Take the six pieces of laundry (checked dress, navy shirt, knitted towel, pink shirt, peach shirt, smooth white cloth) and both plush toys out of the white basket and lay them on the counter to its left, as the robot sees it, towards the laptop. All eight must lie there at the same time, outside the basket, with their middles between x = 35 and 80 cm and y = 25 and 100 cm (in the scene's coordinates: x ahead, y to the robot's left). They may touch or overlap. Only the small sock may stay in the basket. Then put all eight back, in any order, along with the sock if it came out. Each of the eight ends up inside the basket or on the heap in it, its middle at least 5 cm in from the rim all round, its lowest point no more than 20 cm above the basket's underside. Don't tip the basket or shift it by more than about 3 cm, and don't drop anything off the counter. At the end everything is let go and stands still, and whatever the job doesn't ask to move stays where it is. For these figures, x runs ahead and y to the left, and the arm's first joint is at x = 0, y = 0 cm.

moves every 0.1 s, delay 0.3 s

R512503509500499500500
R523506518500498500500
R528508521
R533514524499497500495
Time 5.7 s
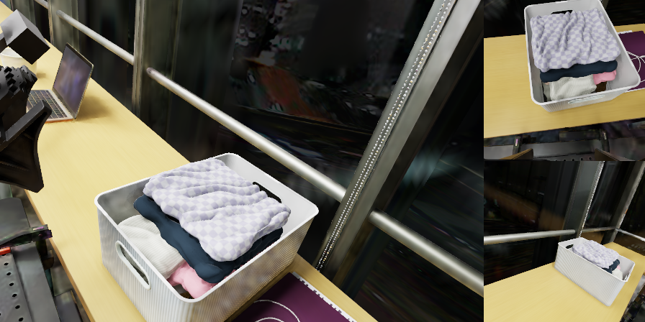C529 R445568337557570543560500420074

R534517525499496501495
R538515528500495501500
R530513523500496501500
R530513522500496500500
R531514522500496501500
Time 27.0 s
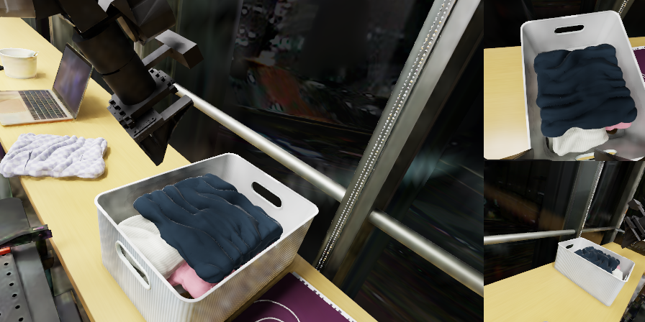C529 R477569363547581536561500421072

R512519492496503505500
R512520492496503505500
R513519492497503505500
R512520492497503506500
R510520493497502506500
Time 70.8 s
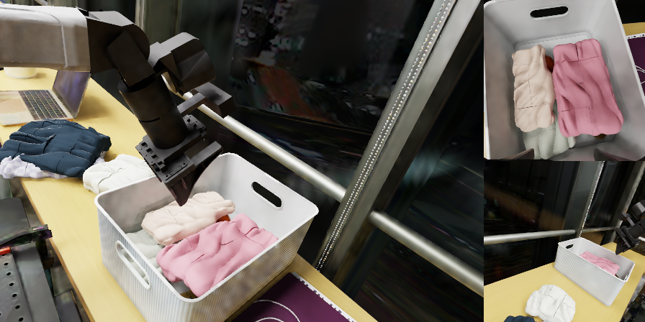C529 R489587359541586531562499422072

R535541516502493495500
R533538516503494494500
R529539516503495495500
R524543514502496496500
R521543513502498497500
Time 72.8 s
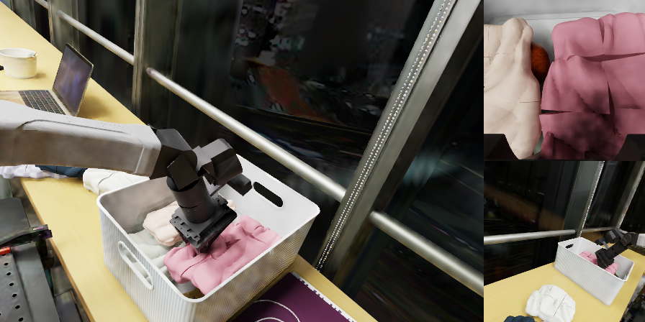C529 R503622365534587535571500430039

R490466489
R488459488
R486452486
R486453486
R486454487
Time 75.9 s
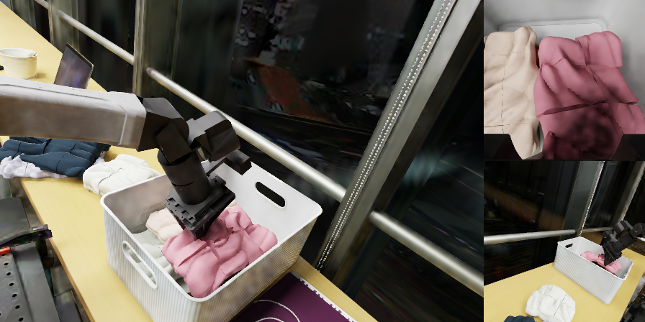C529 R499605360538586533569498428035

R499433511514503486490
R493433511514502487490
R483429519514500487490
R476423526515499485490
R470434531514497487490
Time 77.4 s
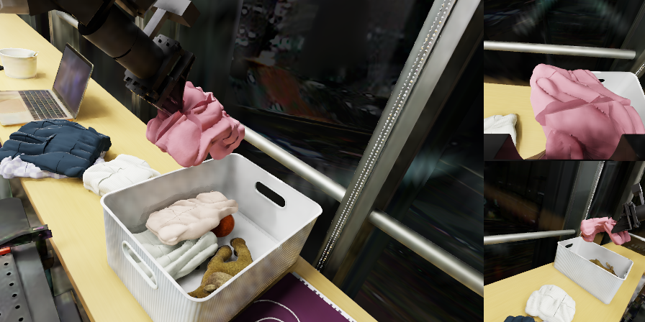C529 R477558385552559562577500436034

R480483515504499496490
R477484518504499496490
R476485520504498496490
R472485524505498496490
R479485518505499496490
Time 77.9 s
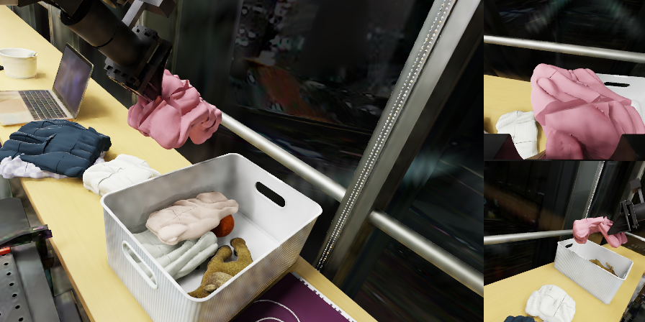C529 R467557394546558567582500443034

R479487520505499497490
R479489521504499497490
R476492524503498498490
R485491519503500497490
R484501522502499499490
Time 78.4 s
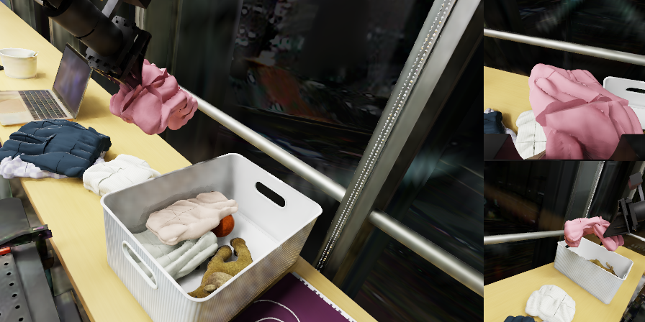C529 R455557403541558571587500450034

R486515524499499500490
R484527528497499502490
R492526522497501501490
R493532519495501502490
R496535516495501502490
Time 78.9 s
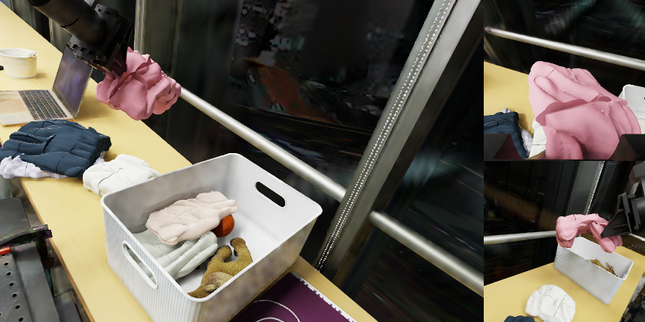C529 R445556411536557574590500456034

R497540517494501503490
R500533513495502502490
R502537512494503502490
R501539510493503502490
R502544511492502503490
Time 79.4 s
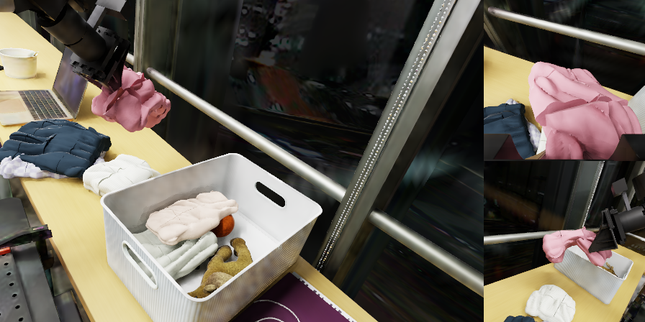C529 R441569418530564571592501460034

R502537507493503502490
R502542505492503503490
R501545504491502503490
R501550506490502503490
R500542504491502503490
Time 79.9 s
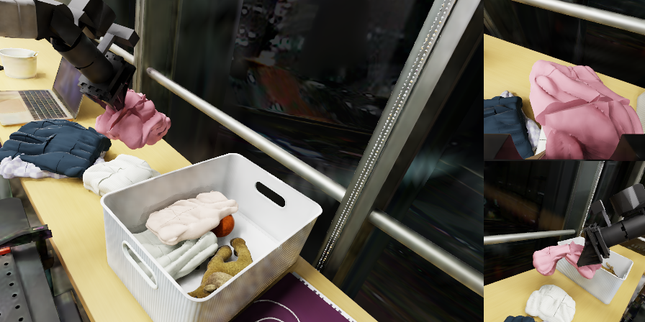C529 R441582421528569566592501460034

R496545502490502503490
R493545501490501503490
R492548503490501503490
R488551503489500503490
R485551501489500503490
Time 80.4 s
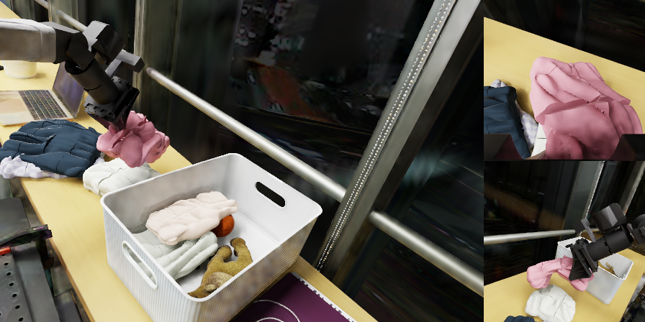C529 R441596424524576561592501461034

R484546498489500503490
R487535497491500502490
R491529497493501501490
R493526496494501501490
R495525496494502501490
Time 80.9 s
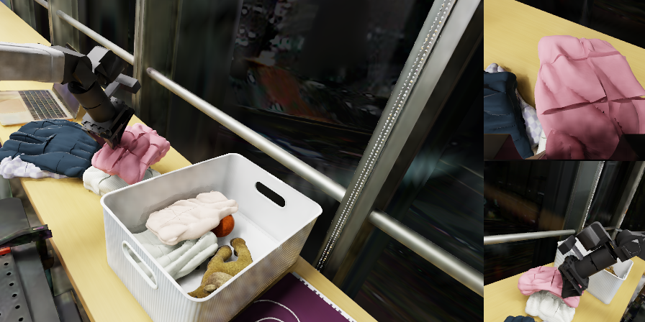C529 R435610427519582555594502465034

R494527496493501501490
R494529496493501501490
R493527494493501501490
R493525494493501501490
R494523494494502501490
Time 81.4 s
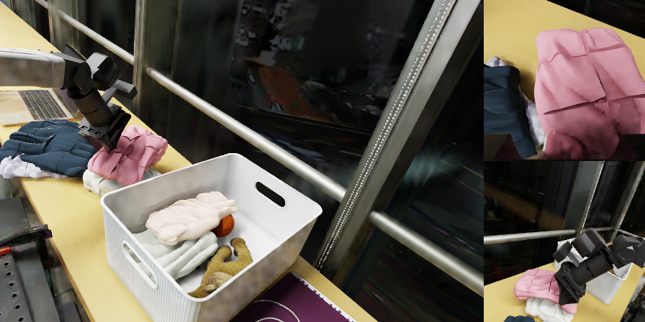C529 R433614428518583553594502466034

R495523494494502501490
R496522493494502501490
R497520493494502500490
R497520493494502500490
R497520493494502500490
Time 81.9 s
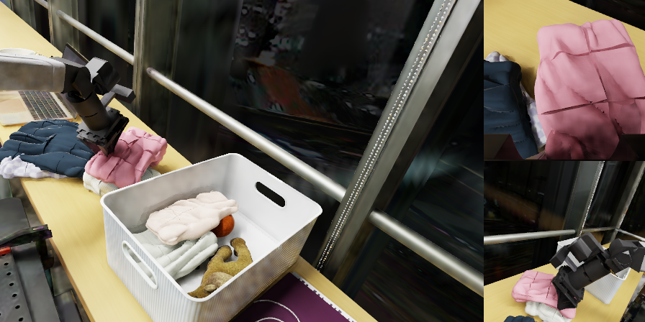C529 R432616428517584552594502467034

R497520493494502501490
R497518493495502501490
R496517493495501502490
R496515493496501502490
R496515493496500502490
R495513494496500502490
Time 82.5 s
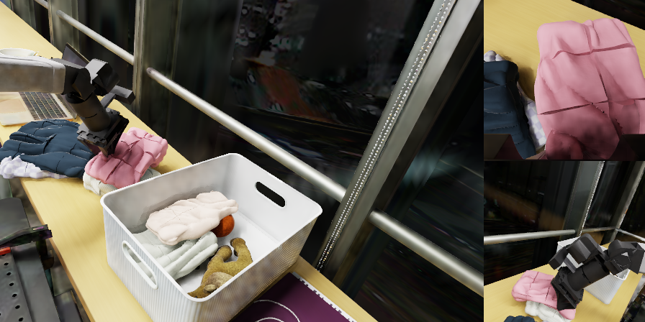C529 R432617428519584551594500466034

R496512494496500502490
R496511494497500502490
R496509494497500502490
R497507495
R497503497
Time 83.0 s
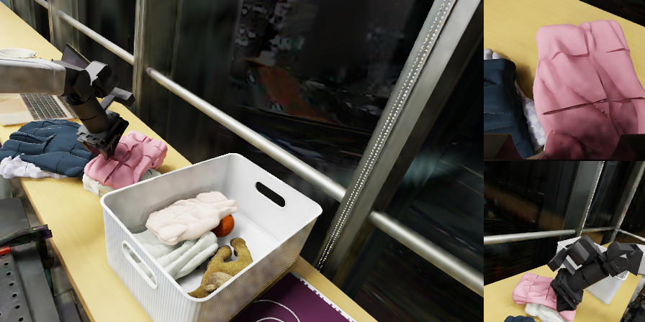C529 R432619428519585550594499465034

R497503497
R497503497
R497503497
R497503497
R497503497
R497502497
R497502497
R497502498
R498502498
R497502498
R497502498
R497502498
R497502498
R498502498
R498502498
R497502498499500501526
R498502498499500501526
R498502498499500501525
R499498501501499501505
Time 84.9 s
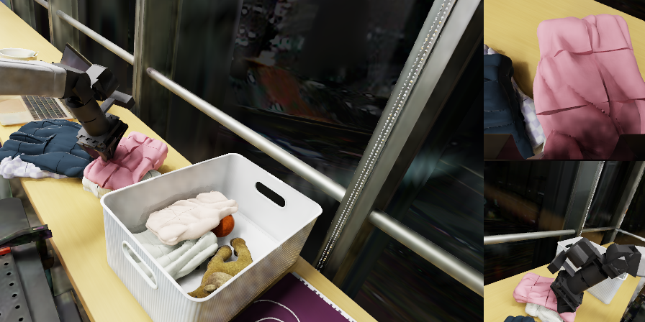C529 R432620427519585549593499465033

R501492504
R501491505503499499500
R501491505503499499500
R501490505503499499500
R499480499503499499500
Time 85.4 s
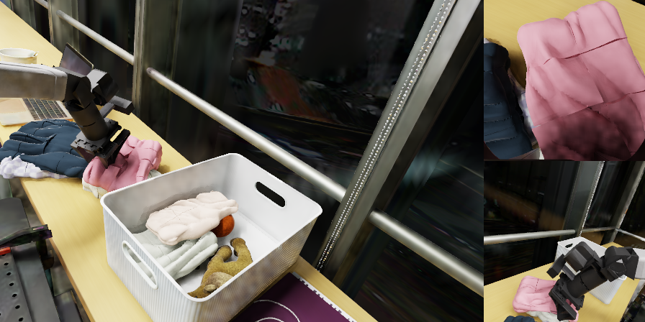C529 R431623425518587545593499464059

R497470493503499499500
R494456485503499499500
R492443482504499499500
R500427483506501497500
R507428495510501495500
R513419497512502493500
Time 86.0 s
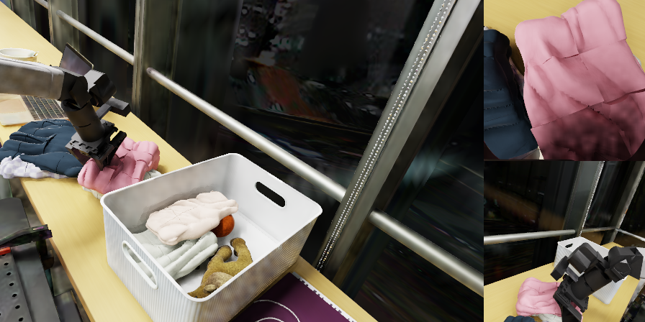C529 R427623418514590540594501465059

R523413491512505492500
R522428492510505493500
R531421486510507493500
R530433493511506492500
R540426484511509492500
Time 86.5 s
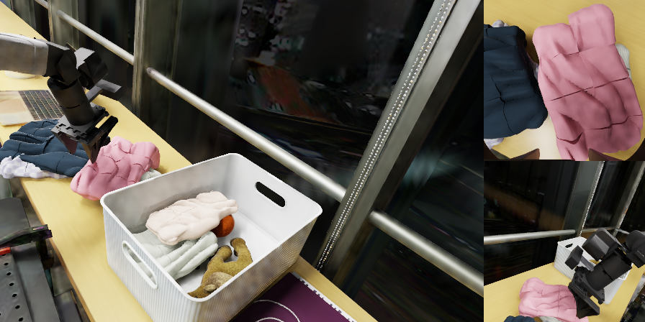C529 R425607412513590541594502465059

R534432490512508491500
R542423482513510490500
R536430489513508490500
R538434484513509490500
R541439481512511490500
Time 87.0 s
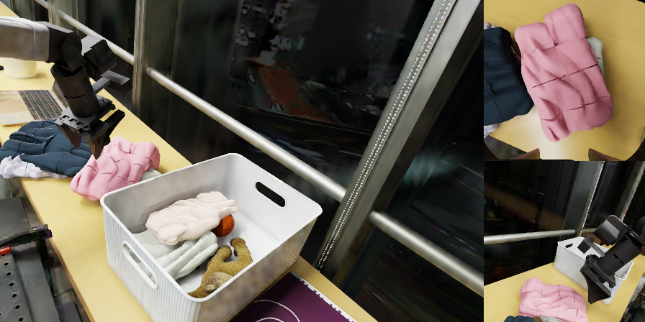C529 R433600405515591539591503458059

R544443475511512490500
R538450479510510490500
R538456475508511491506
R539458473508511491506
R542458469507512491500
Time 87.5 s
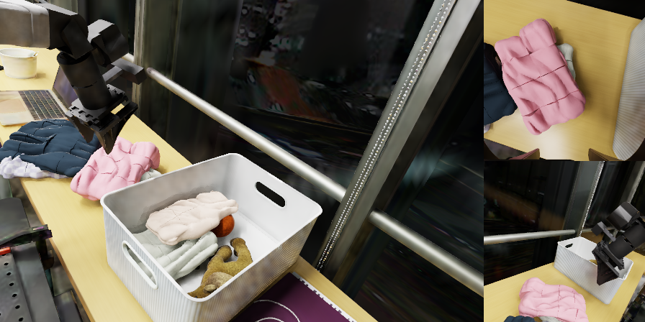C529 R443591396521589540586503449059

R537457475508510490500
R539455474508511489500
R538455473508511489500
R542454469508512489500
R537456474507510489500
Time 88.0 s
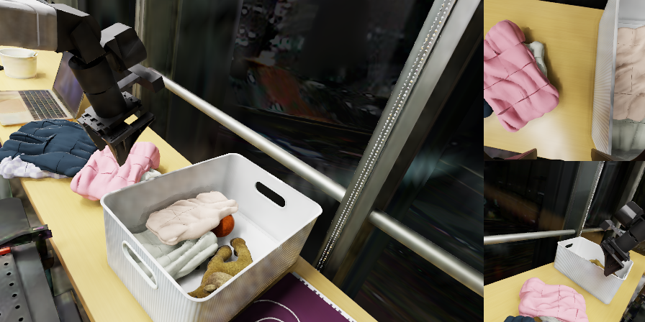C529 R453589386525590537580503440065

R538457471506511489505
R537456470506511489505
R540454467506511489500
R537453473507510488500
R539450473507510487500
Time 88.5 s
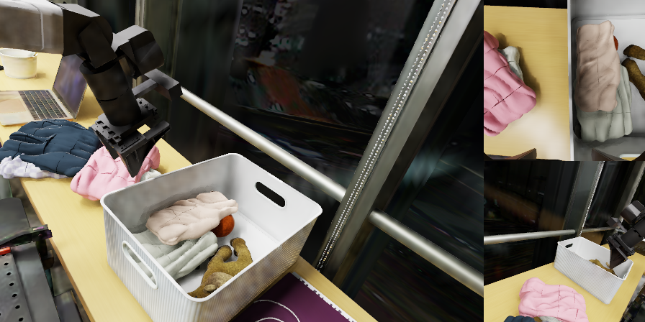C529 R462588376528590534573503431070

R537449477507509486500
R536449479507508486500
R535453480506508486500
R531457482505507487500
R527461485505506488500
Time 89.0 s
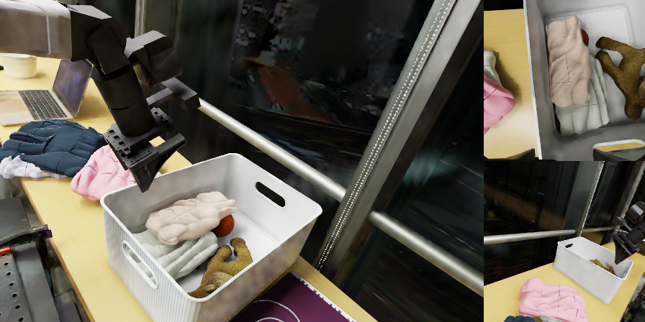C529 R471585366532590530565503424070

R525464487504505488500
R525467488504505489500
R525467489504505489500
R526468489504505489500
R525472489503505489500
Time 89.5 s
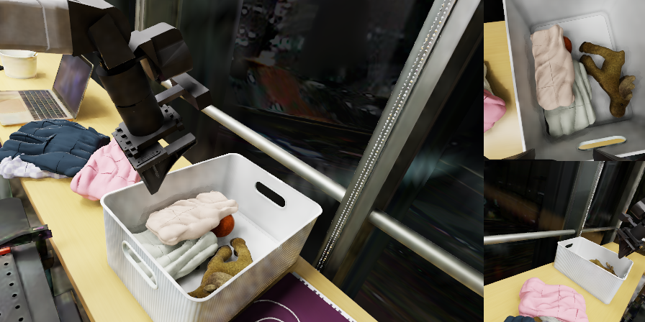C529 R476581361535589530560503420070

R524476489503504490500
R522477492502504491500
R521477494502503490500
R519477496502503490500
R518479495502502490500
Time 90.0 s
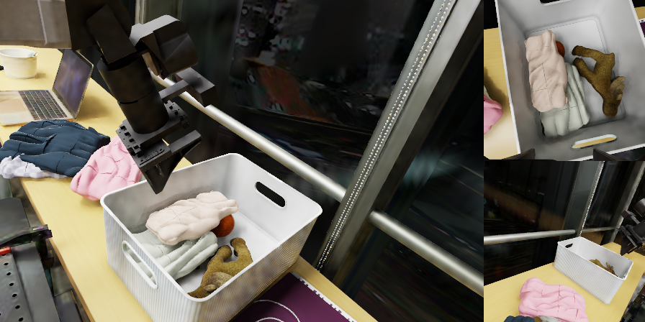C529 R478579358537588529558503419070

R518479495502502490500
R518479495502502490500
R518479496502502491500
R515481497502502491500
R511486499502501493500
R506495499500500496500
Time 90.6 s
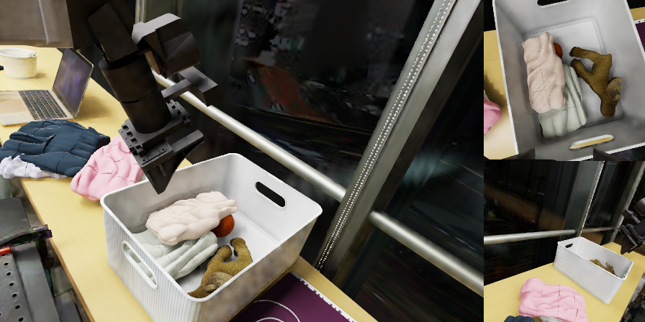C529 R480577358539587530557503418070

R503496500
R502497500
R501497500
R500498500
R498499499
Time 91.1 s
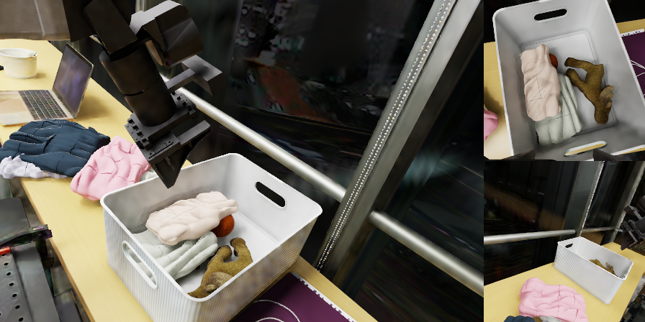C529 R483574358543585531557501418070

R498499499
R497498499
R498495499
R498495499
R499496500
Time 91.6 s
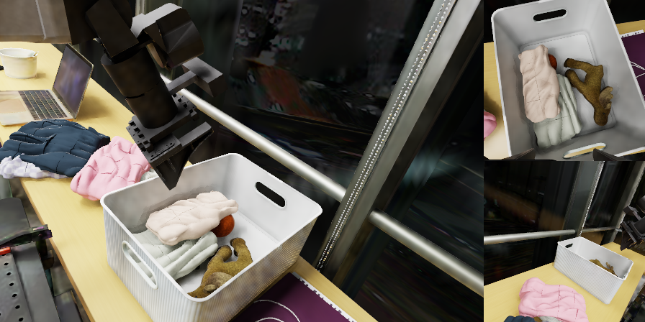C529 R483575358544585531557500418070

hold
hold
hold
R505513508500498500500
R511524516501496499500
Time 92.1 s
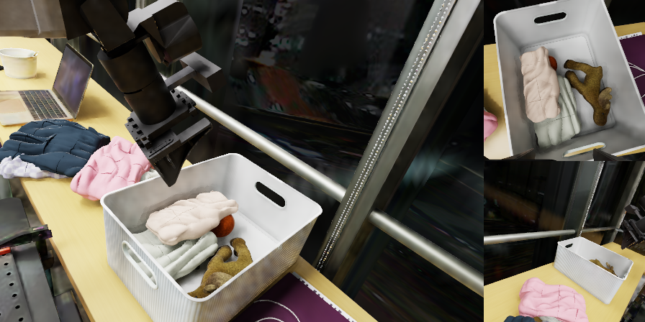C529 R483573357545584531557500418070

R513527518501496499500
R516537524501494499500
R519545529501493499500
R521557533501492500500
R515555528500493503500
R512556530500492503500
R512553533501491502500
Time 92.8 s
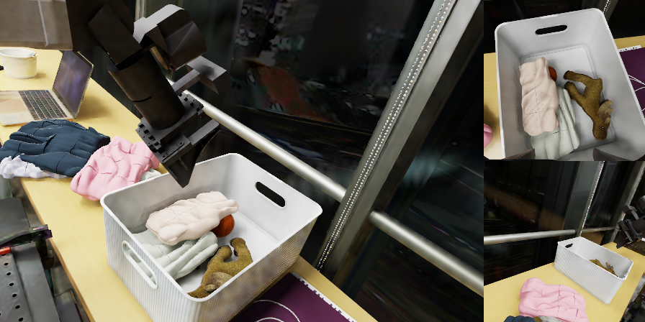C529 R490577362550580535559498419070

R515554537503490501500
R511549532502491502500
R510550531502491502500
R512546532503491501500
R516546536504491500500
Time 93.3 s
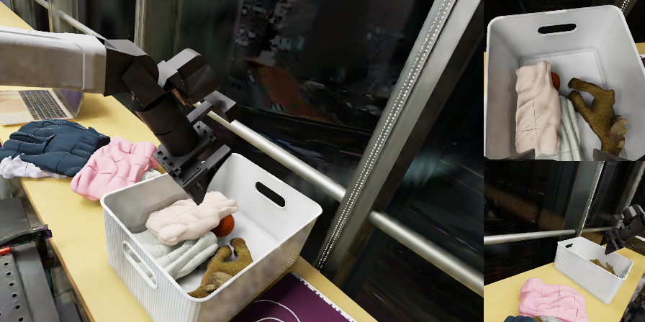C529 R495592369547580537564498423070

R513553533502492501500
R507559528501493503500
R500550520500494504500
R498546516499495504500
R499544515499496504500
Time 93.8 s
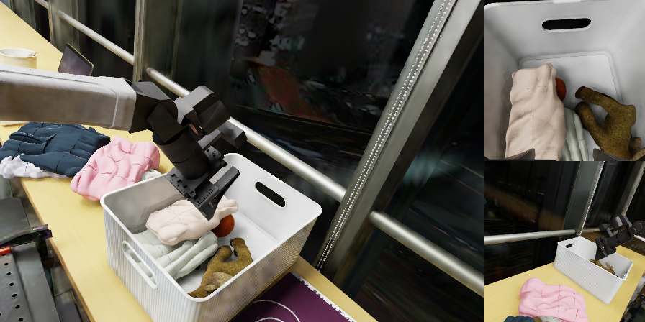C529 R501606375545580540568498427070

R499544514499496504500
R497547513499496505500
R495540511499496505460
R495531511500497504460
R496523511500497502460
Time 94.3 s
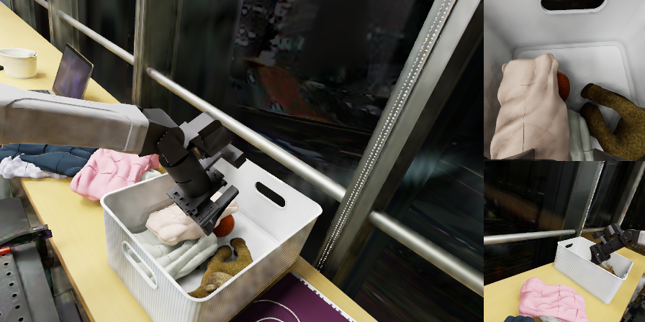C529 R501617376542582539569498428070

R498523507499498502465
R500524505499499502477
R500524505499499502478
R499522504499499502478
R497521502499499503479
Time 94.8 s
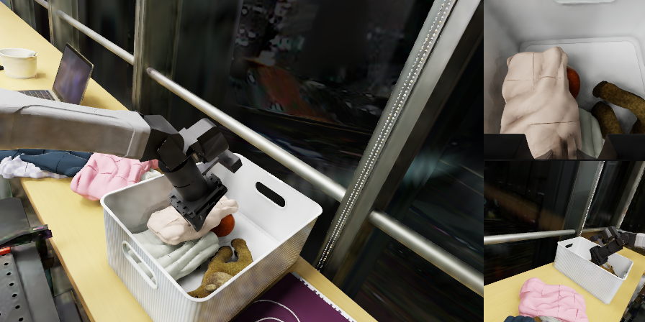C529 R500619379540582541572500430022

R495511498499499503490
R493501495
R489488493498500502490
R485474490498500502490
R484467488498500503490
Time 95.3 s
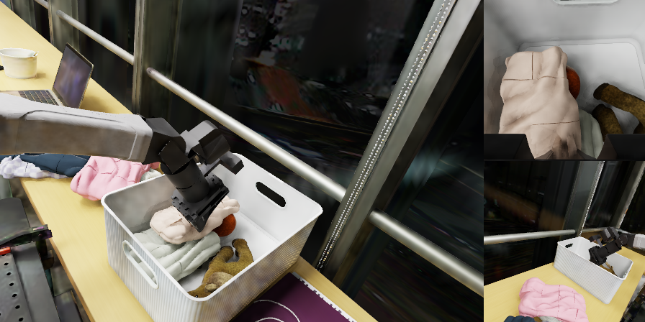C529 R501620380540582541572500430022

R483461487498500503490
R484462488
R485462489
R487463490
R488463491
R488463491
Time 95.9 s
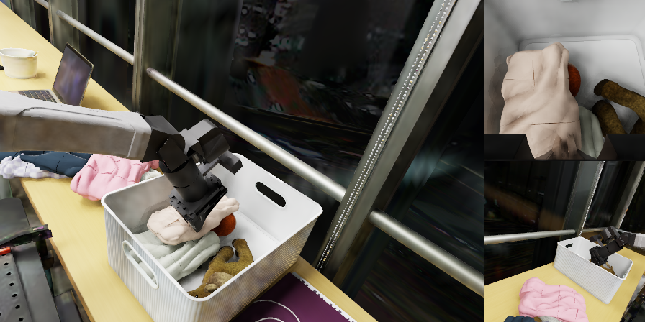C529 R499619379539583540572500430022

R488463491
R490465492
R493473494
R496484496
R498496498
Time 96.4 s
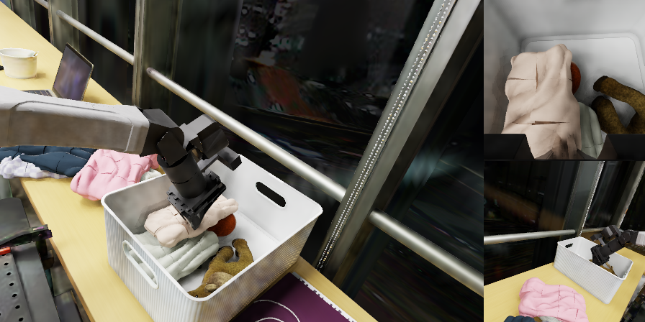C529 R497614377538584539572501430022

R499503499
R500505500
R500503500
R501502501
R502502501
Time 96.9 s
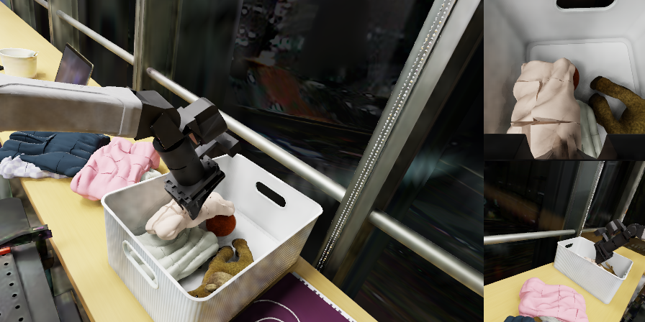C529 R496609376538584539572500430022

R503499502
R503499502
R503499502
R503499502
R503499502
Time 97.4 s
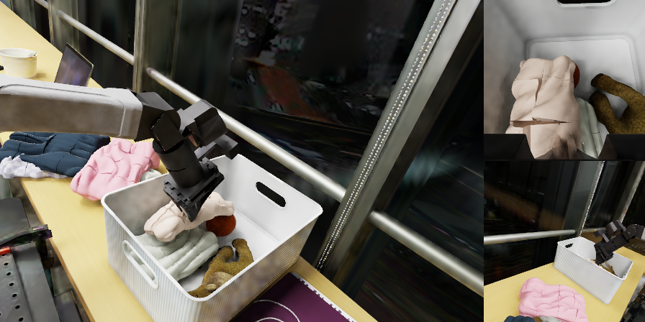C529 R495610376537584539572501430022

R500484502503500496490
R498469502506501494490
R495446502509501491490
R496423505513502487490
R498408509516502484490
R501428511514502486490
R500433511514502487490
R492441513512502490490
